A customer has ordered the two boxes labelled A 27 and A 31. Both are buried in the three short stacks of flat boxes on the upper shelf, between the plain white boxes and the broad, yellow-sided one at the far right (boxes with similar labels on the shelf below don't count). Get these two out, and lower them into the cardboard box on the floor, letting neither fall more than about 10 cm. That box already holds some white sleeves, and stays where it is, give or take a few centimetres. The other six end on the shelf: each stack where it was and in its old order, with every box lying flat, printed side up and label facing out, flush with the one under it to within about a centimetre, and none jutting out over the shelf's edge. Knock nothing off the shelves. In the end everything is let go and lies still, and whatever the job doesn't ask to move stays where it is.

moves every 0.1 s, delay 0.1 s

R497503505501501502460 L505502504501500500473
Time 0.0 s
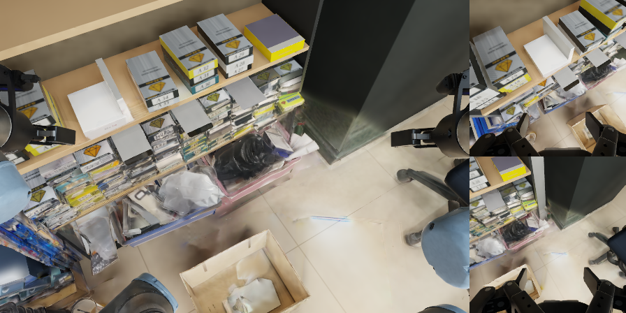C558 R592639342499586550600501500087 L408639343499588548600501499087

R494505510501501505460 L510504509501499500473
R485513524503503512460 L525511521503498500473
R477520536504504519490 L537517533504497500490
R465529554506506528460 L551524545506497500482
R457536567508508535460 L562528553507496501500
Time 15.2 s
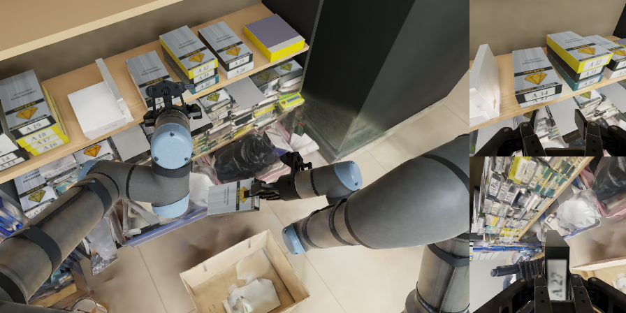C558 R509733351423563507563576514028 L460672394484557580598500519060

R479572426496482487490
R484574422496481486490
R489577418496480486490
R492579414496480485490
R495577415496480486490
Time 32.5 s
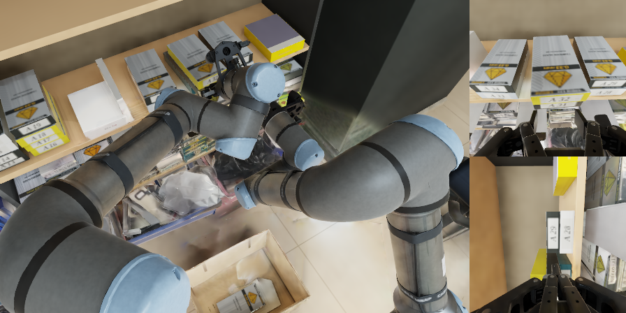C558 R505675420444500583500600500000 L488668410462569561585500553060

R503500496 L504497503499497500500
R502500498 L503499501
R501500499
hold
hold
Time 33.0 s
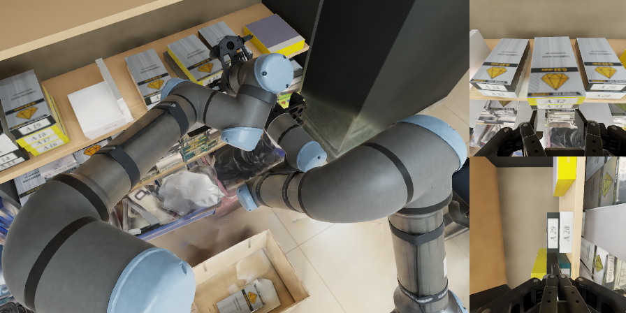C558 R506675419444500583500600500000 L489667411460570560583500555060

hold
hold
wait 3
R495500497500501500540 L497500504499500499500
R491500494500501500540 L494500508498500498500
R478500485500501500540 L490500515496500497500
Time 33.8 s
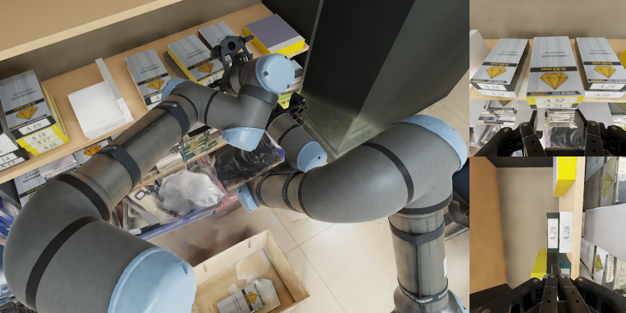C558 R505675419444500583500600500000 L489667411460570560583500555060

R466500477500500500540 L486500521494500496500
R457500476500500500539 L483500525493500496500
R451500477500499500525 L482500527493500495500
R454500490500499500511 L481500528493499495500
R458500503500500500511 L480500529492499495500
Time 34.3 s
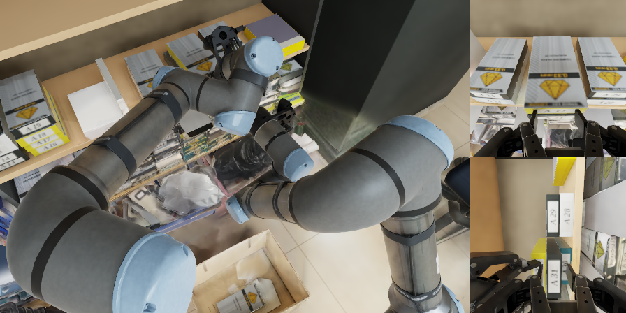C558 R493674413444500583500600500049 L484667419464576555583500555060

R465500515 L483500525493499496500
R470502523 L485500521494500496500
R474502527 L489500514496500497500
R476502529 L493500509498500498500
R480503526 L496500505
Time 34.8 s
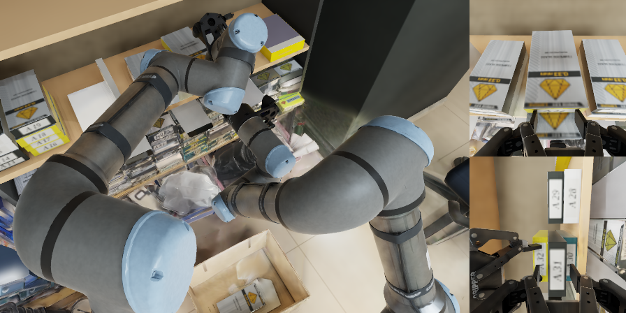C558 R485674418444500583500600500051 L481667424466580550583500555060

R483503523 L497500503
R489503516 L498500502
R493503511
R496503506
R498503504
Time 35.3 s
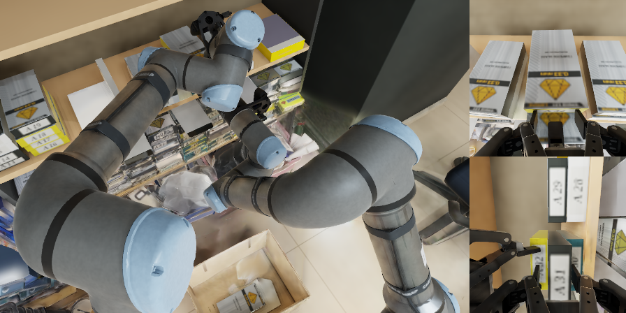C558 R481674423444500583500600500051 L480667425467580550583500556060

R498503502
R499503501
R499502501
hold
hold
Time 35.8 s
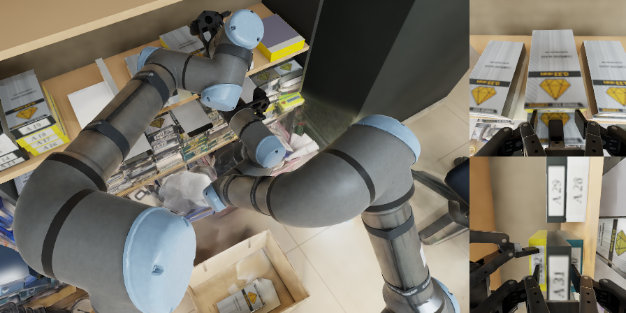C558 R481675424444500583500600500051 L480667425467580550583500556060

hold
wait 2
R500500500500500500460
R500500500500500500460
R500500500500500500460
hold
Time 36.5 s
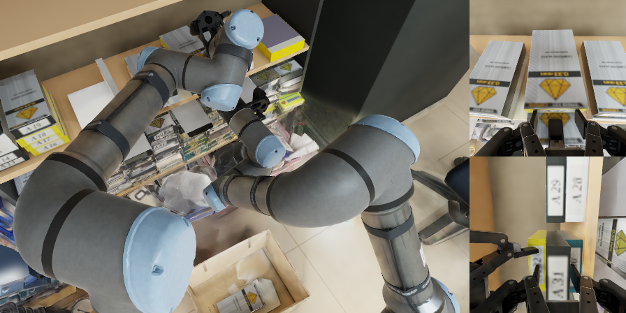C558 R481675424444500583500600500039 L480667425467580550583500556060

R500500500500500500461
R500499500500500500470
R500499499500500500470
R500499500500500500470
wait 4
R501497499498500499490
R501496498496500497490
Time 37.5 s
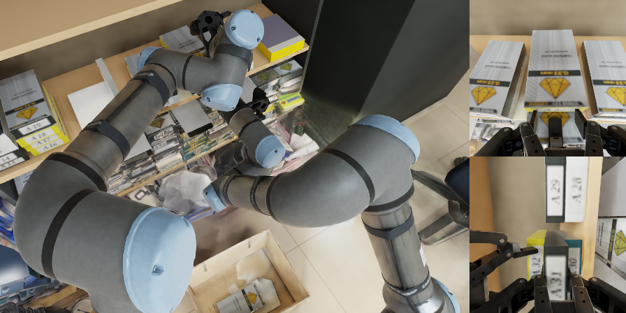C558 R481675424444501583500600499030 L480667425467580550583500556060

R505496492496500497490
R509497487497500498490
R519499471
R528499456
R538499441
